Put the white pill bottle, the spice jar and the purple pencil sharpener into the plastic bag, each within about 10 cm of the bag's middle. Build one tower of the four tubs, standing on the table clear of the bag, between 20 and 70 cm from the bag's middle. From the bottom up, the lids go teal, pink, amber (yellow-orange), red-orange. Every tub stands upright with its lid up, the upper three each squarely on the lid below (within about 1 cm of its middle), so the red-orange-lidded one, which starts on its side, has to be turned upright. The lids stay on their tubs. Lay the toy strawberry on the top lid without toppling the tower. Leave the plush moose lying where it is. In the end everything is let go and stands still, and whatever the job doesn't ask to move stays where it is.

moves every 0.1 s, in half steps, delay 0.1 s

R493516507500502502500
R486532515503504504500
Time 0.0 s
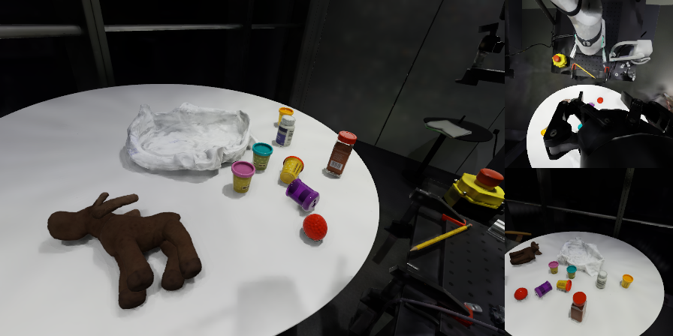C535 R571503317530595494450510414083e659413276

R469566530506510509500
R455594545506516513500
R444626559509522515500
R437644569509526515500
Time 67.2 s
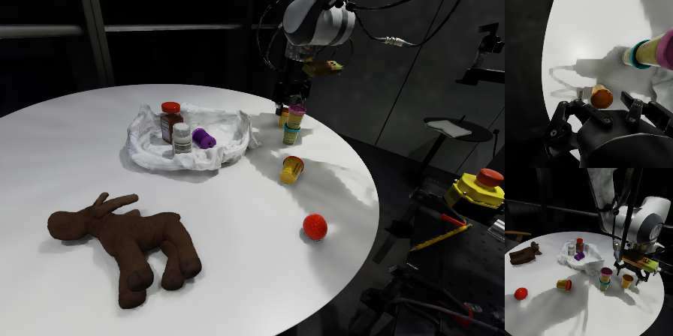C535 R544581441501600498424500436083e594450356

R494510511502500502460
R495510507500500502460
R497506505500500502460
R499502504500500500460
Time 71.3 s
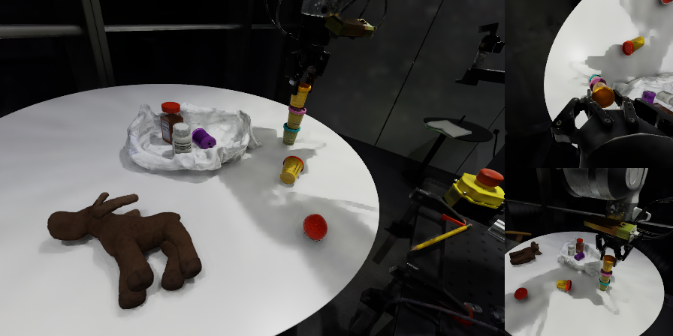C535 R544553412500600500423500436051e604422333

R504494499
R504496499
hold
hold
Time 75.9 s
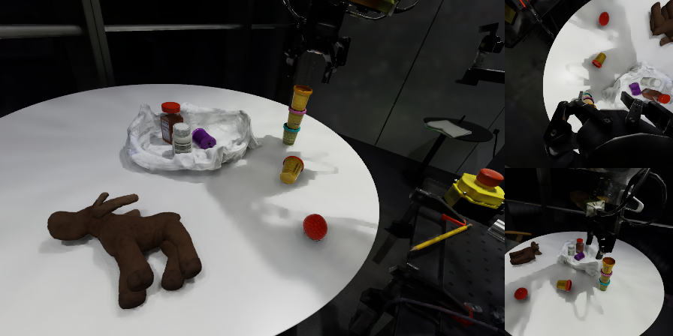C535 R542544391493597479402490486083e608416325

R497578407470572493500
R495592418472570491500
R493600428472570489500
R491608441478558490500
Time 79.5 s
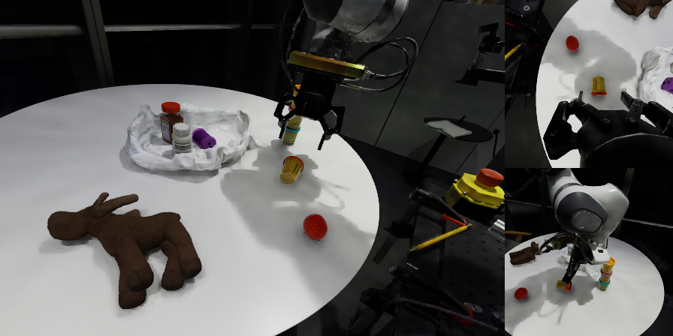C535 R540572370485591462408501538083e599424333

R488570478
R486582478
R486586480
R487574486
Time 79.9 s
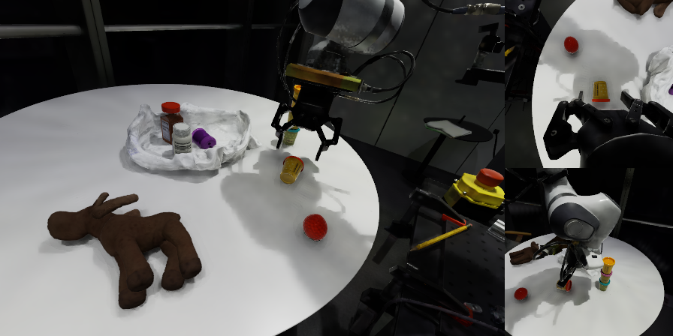C535 R539579366485591461408501539083e597427335

R488562492
R488542500
R489528506
R488520510
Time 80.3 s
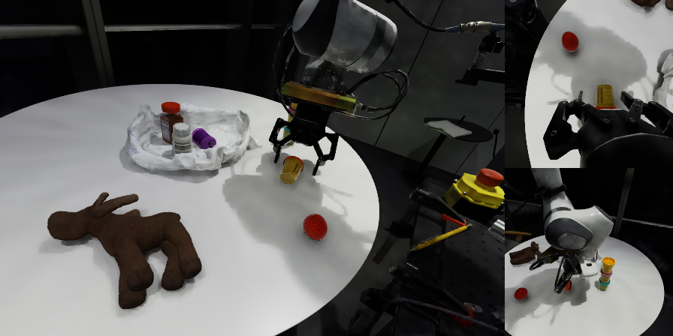C535 R539585363485591461408502539083e594430337

R488516510
R488516510
R488516510
R487516508502498502460
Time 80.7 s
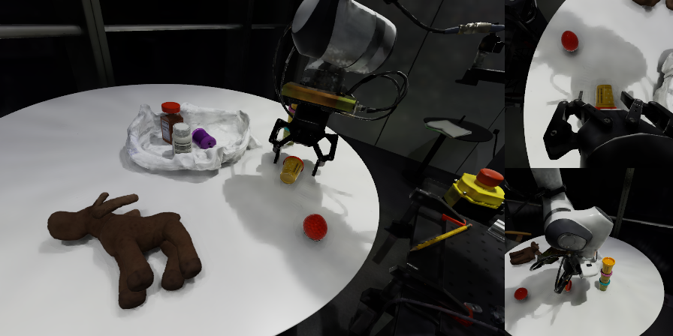C535 R539585364485591461408501539083e594430337

R491516506502498502460
R494512503500498500460
R498506502500500500460
R500500502500500500460
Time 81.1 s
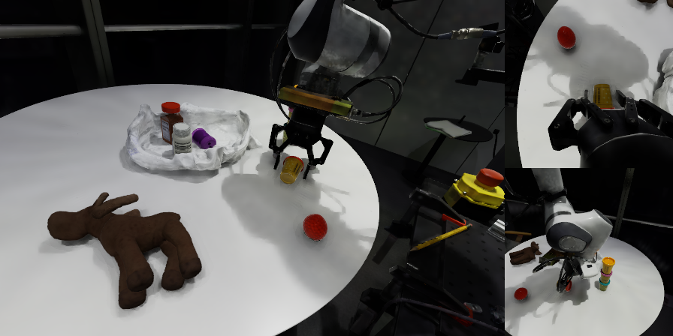C535 R538587364485591462407500538058e592432338

R502496502500500500460
R504494501500500500460
R504494501500500500460
R504494501500500500460
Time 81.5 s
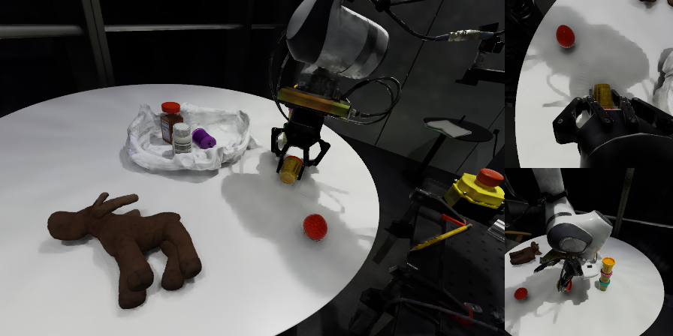C535 R537588365485591462407500538043e592432338

R504494499500500500460
R502494498
R502494498
R502494498
R502494498
R502478498
R502462498
R503428506509500496490
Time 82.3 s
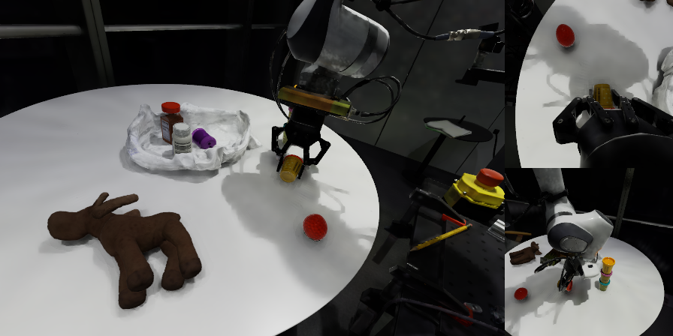C535 R537586366484591463407500538043e593431337

R508400511517500491490
R513378518536500483490
R519366523549500477490
R520356533558500475490
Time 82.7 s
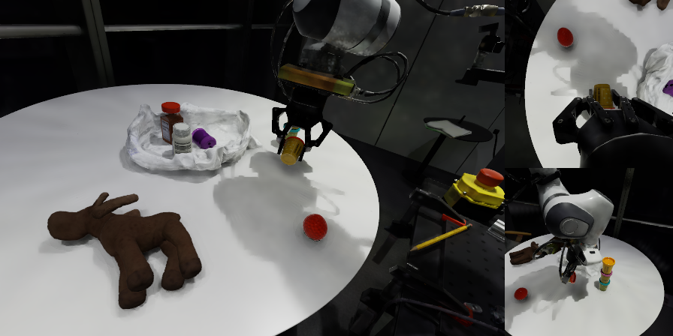C535 R537572371489596475407499536043e597423328

R521352539564502474490
R524352551567504475490
R524354563567504477490
R525368569565504480490
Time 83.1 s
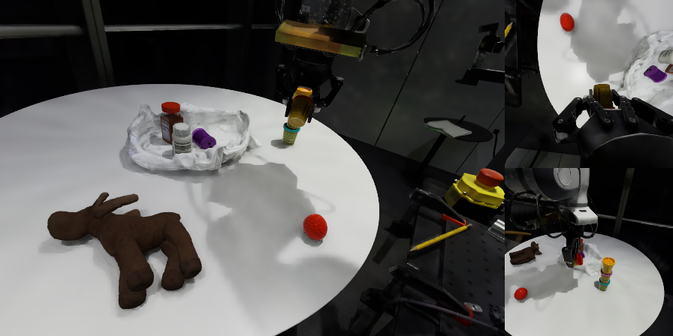C535 R538550379503600509406500534043e607414315

R528382574565504478490
R527406578565504476490
R523424581567504475490
R516448587567504475490
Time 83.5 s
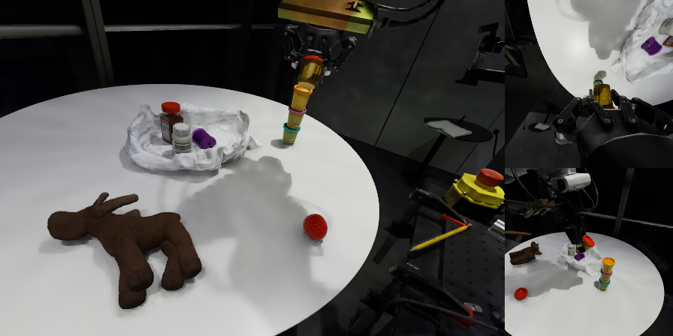C535 R542535390513591539406499534043e614410310

R511464590569502475490
R506490597565502476490
R501510604563502476490
R497538606559502477490
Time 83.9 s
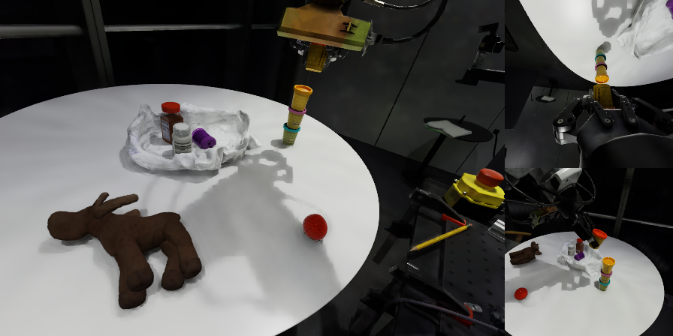C535 R546530401523572565406500534043e611412311

R495558607559500479490
R489562581544500484490
R486558556531500490490
R480536536519498494490
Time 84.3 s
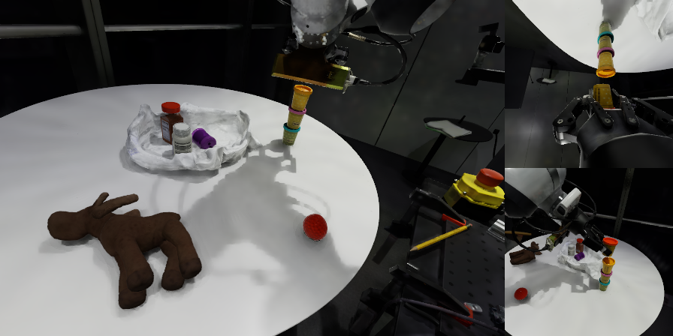C535 R548539411530555578406502535043e600416315

R479514528514498499490
R480500524512498500490
R484494521510498500490
R487496519508496501490
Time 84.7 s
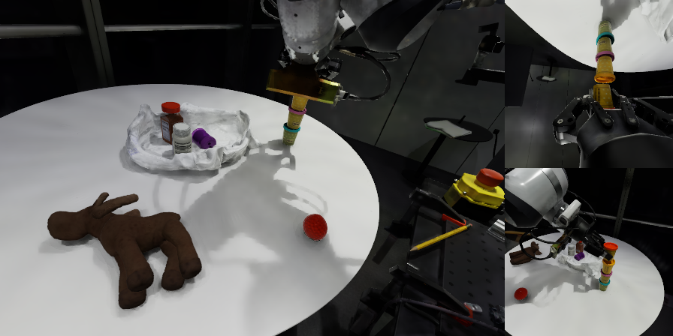C535 R547540412531553579407501535043e595419317

R489498516508496499490
R490502514506498499490
R494504509
R495504505
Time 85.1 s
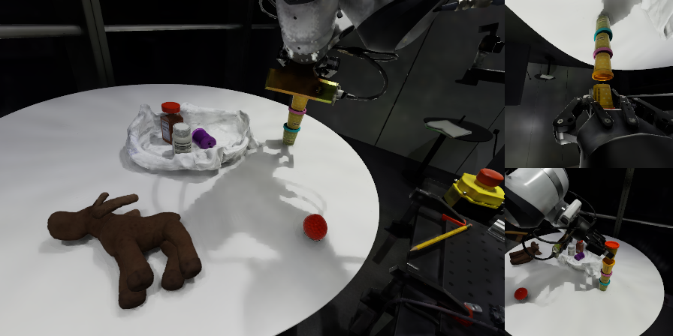C535 R546540414530551581406501534043e594420317

R496502503
hold
hold
hold
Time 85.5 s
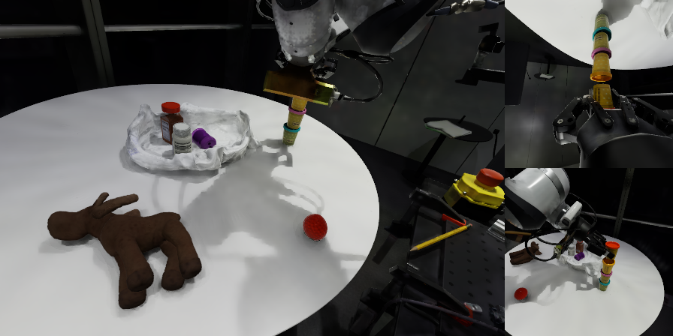C535 R545541415530550581406501534043e593421317

hold
R501498496
R501506496
R501514496
R503522495
R504528497
R504524497
R502518498
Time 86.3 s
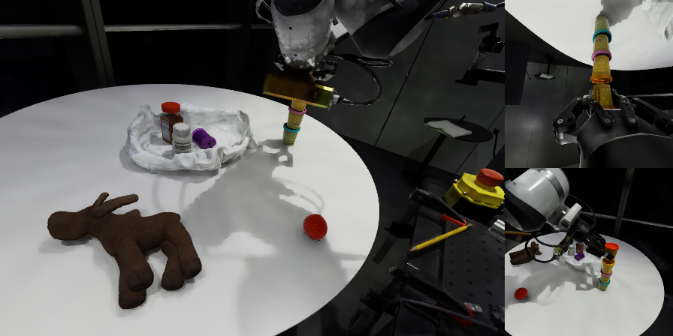C535 R546543414530550581406501534043e592421318

R500510500
R498506500
R498504500
R498504500
R498504500
R498504500
R498504500
hold
R498502502500500502540
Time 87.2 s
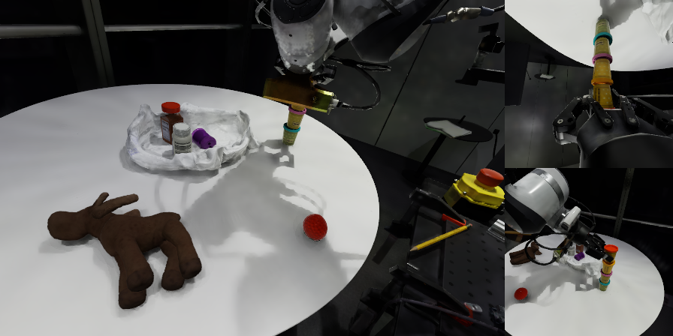C535 R546544414530550581406501534043e591422318

R498502502500500502540
R500502502500500500540
R500502500498500500533
R502502500498500500525
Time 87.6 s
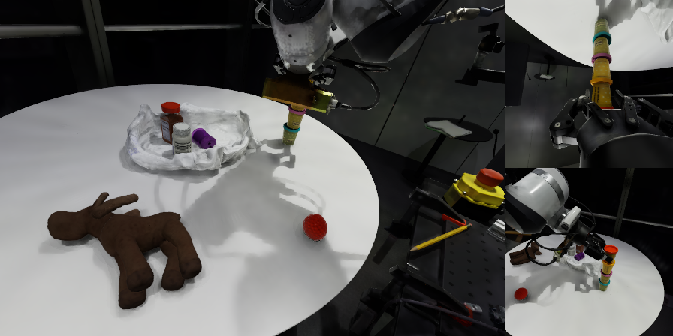C535 R545544414530550581406500534065e591422318

R502502500498500500517
R502502500498500500509
hold
hold
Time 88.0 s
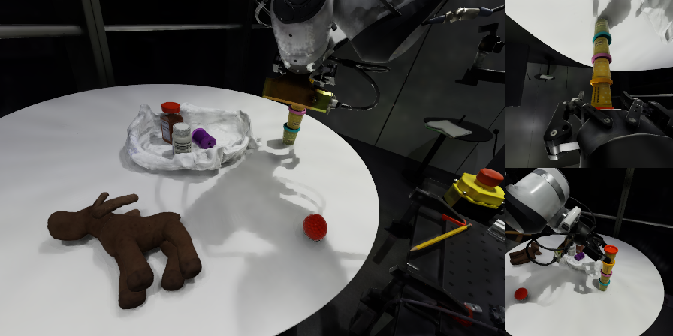C535 R545544414530550581406500535083e591422318

hold
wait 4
R497492482
R492482467
R487472431493496495500
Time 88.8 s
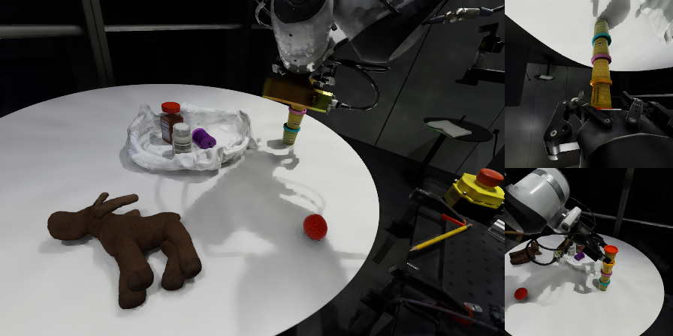C535 R544544413529551581406500534083e592421317

R487460399486494490500
R497458374472486481500
R507458362460478473500
R521466360454470470500
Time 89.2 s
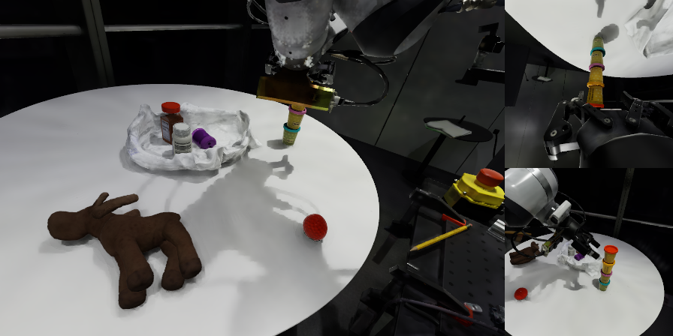C535 R539542400527558577404509526083e596418314

R529476360450466471500
R532490366446462471500
R531500370444458474500
R530510374445456476500
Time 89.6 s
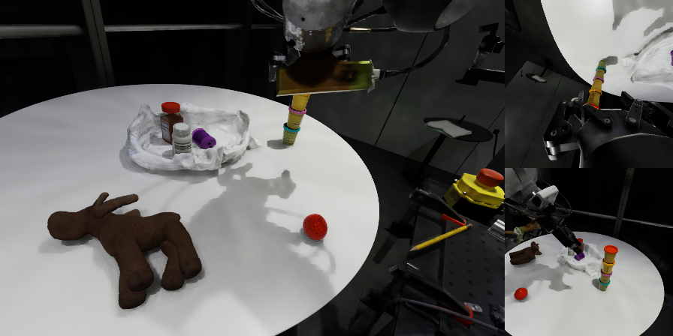C535 R540541381523573565404527504083e606413309

R528518375445454480500
R528528375446450482500
R526536375448448483500
R526544375449448487500
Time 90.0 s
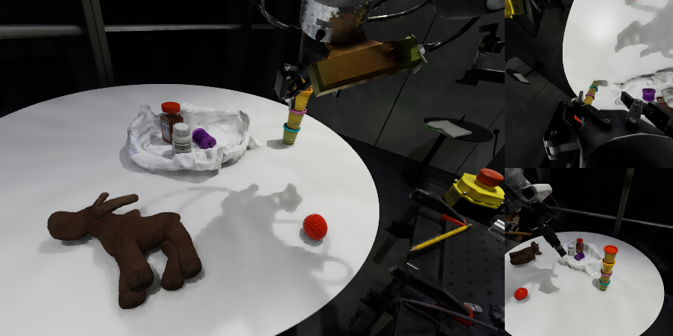C535 R541545365517586548410533472083e613410306

R526550375449446489500
R523560374452446493500
R523568374454446494500
R523578372457446498500
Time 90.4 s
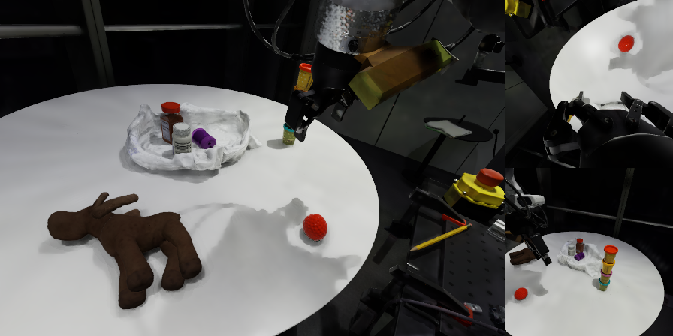C535 R542553350511594532421528445083e615409305

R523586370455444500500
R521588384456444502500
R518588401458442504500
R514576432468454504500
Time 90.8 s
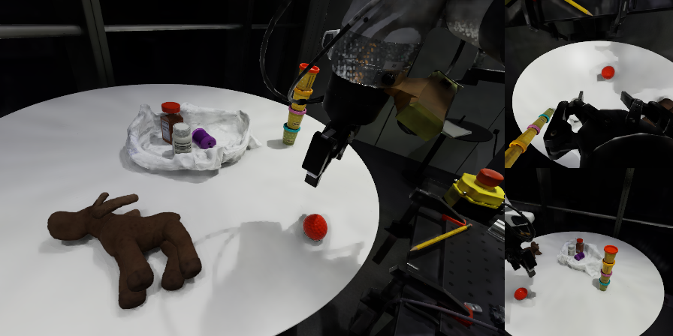C535 R543564332503599512441511420083e611410305

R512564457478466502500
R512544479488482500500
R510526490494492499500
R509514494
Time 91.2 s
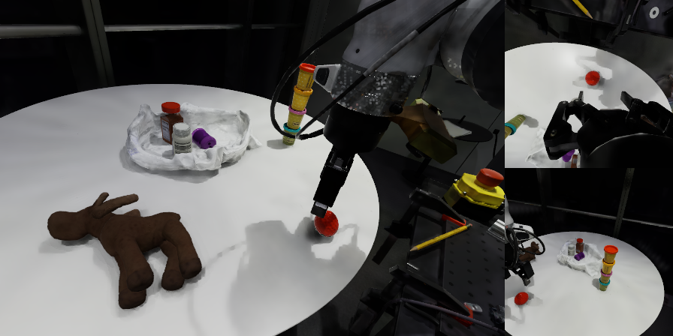C535 R544572326500600501456501410083e604413307

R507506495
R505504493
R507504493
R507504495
